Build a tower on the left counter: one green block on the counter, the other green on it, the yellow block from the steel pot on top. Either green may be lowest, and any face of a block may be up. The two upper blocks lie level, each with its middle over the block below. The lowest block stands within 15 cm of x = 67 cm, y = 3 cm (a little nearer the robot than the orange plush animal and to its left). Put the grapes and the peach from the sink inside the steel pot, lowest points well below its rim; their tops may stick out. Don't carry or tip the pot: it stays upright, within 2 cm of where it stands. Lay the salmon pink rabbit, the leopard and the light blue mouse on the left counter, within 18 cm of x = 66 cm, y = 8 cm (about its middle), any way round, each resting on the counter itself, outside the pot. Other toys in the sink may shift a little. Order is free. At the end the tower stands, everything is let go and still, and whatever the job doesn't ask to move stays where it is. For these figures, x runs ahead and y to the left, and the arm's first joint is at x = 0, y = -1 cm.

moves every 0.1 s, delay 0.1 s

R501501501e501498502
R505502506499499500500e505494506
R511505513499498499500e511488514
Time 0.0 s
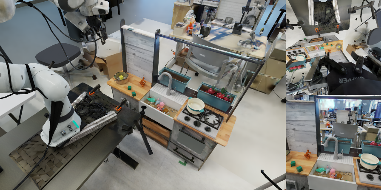C545 R438607453498597526426481564084e364552343

R520510522497496498500e519480525
R527516532496494498500e528472537
R534522541494492497500e537466550
R541528549493491497500e546463563
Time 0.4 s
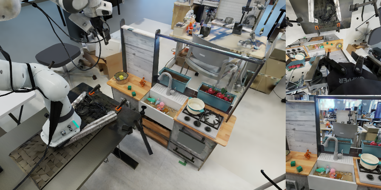C545 R442610458499597526424482563084e368549348

R545536556491489496500e553464574
R549546561491487496500e559468584
R550556566490486496500e564475592
R549568568490485497500e568484598
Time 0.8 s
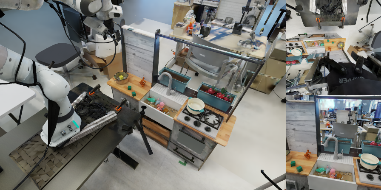C545 R451619469501598522419488558084e377541362

R547579569490484497500e570495603
R544589569490483497500e569507605
R539599566491482497500e567520605
R534606562491482498500e565532602
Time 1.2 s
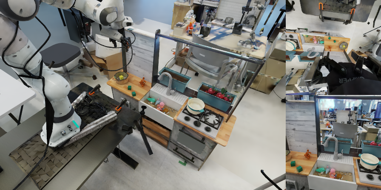C545 R464644489502599513411496545084e397538390

R529612555492482499500e561543597
R523615549493482499500e555552591
R516615542494482499500e549558583
R510612535495483499500e542562573
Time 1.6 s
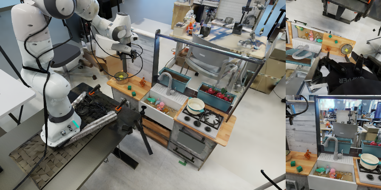C545 R470677502501600506405499530084e413548416

R505606529496484500500e536563564
R502597523497485500500e530562554
R500585518498487500500e524558544
R499571515498489500500e519550535
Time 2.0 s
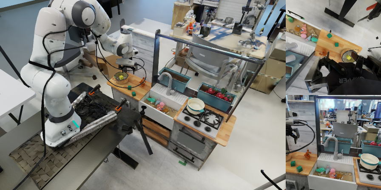C545 R469709507500600501401499516084e423564434

R500555512499491499500e514541526
R502536511500493499500e509529517
R504519510500495499500e505518510
R504507509500496499500
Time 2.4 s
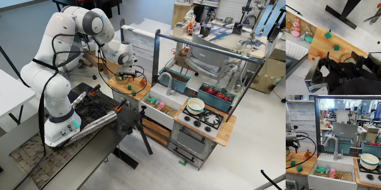C545 R467726508499600499400499509084e427575442

R505501509
R504499508
R503500506
R503501505
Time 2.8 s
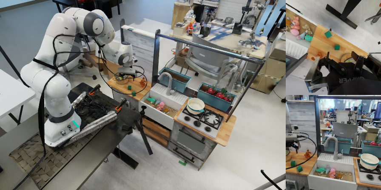C545 R468726509500600500400500508084e427576443

R502501503
R501502502
hold
hold
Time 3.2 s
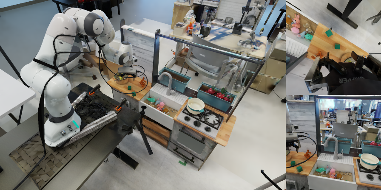C545 R468726510500600500400500506084e428577443

hold
hold
hold
hold
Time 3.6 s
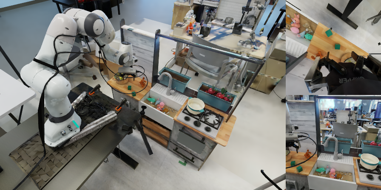C545 R468727510500600500400500506084e428577443

hold
R501514500500503500464
R501528500500506500464
R502533501501507500467
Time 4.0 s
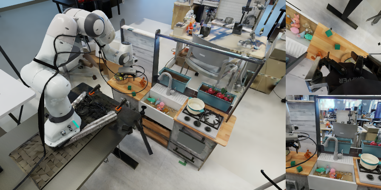C545 R468728510500600499400500506077e428578444

R503537502501507500476
R504535504502506499485
R505530506502506499494
R505524506503506499500
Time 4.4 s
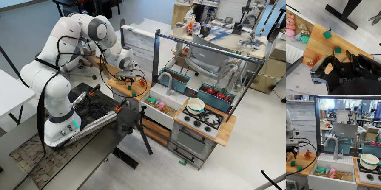C545 R467737509499600497400499508048e430584447

R505519506503505499500
R505516506503505499500
R504513505503505499500
R504512505503505499500
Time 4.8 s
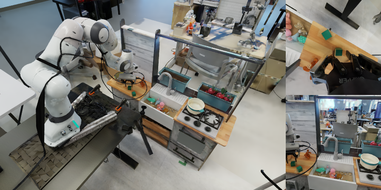C545 R468743509499600497400499509048e431589448

R504509505503505499500
R503509504503505499500
R503510503503505499500
R502509502503505499500
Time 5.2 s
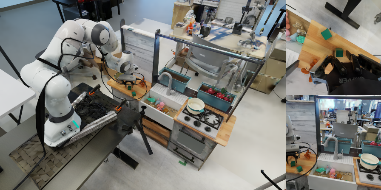C545 R468745509499600498400499509048e431591449

R502507503502505499500
R503505503502505499500
R503503504503505499500
R503502503503505499500
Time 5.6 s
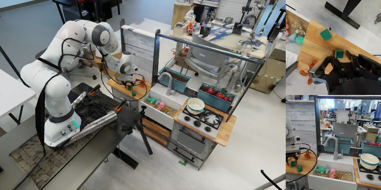C545 R468747509499600498400499509048e431593449

R503501503502505499500
R502501502502504500500
hold
hold
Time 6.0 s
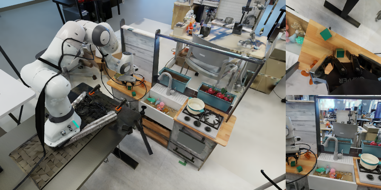C545 R468747510499600499401500513048e431593449

hold
hold
hold
hold
R500500500500499500460
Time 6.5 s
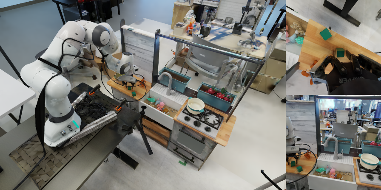C545 R469747510500600500401500514048e431593450

R500500500500499500460
R500500500500499500460
R500500500500499500462
R499500499500499500471
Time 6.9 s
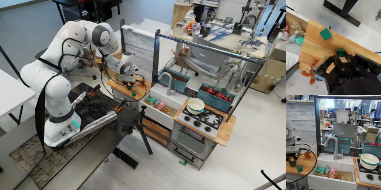C545 R469747510500600500401500514029e431593449

R499500499500499500471
R499500499500499500471
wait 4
R499494499
R499487499
R499475499
R499463499
R498449498
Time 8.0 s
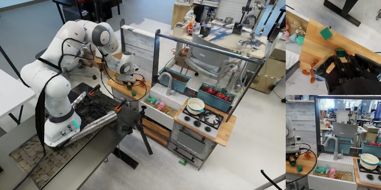C545 R469746511500600501401500513029e431592449

R497439495
R495450492
R493464489497500501490
R492479488497500501490
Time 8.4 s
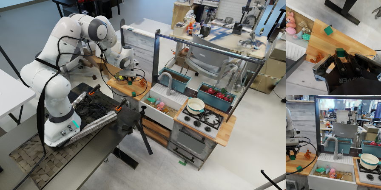C545 R470735513501600503401501513029e430584447

R493490488497500501490
R494493490497500501490
R495493492497500501490
R496492494
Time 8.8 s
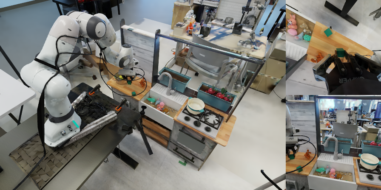C545 R469732511500600502401500513029e429581445

R498492496
R500494498
R501497498
hold
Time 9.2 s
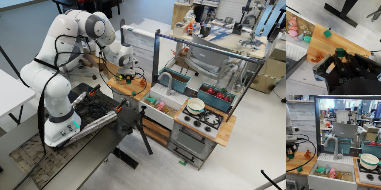C545 R468730510499600500401499513029e428579445

R501502499
R501503500
R501502501
R501502502
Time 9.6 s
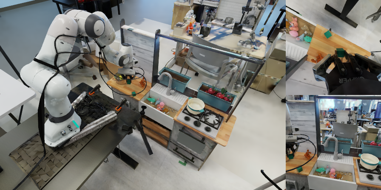C545 R468729510500600500401500513029e428579444

R501502502
R501502502
R501502502
R501502502
R505501494500492500490
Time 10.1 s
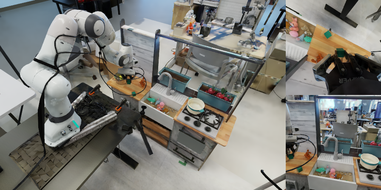C545 R468729510500600499401500513029e428579444

R510500485500484500490
R514500477501477500490
R516500472501474501490
R516499471502473502490
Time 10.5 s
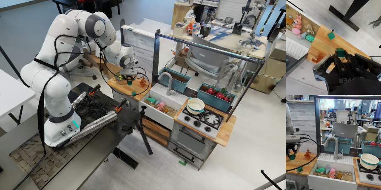C545 R471730506501600498400501500029e430579443

R513498472503472502490
R510500474503471502490
R508501477503472502490
R503500485503479502490
